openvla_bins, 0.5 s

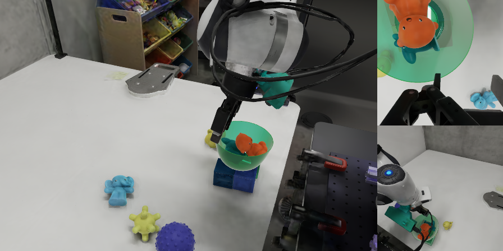R 76 18 756, -25 79 56, -42 44 -80, 68. Camera 640, 0 -81 -59

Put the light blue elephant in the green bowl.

72 148 122 119 174 147 198
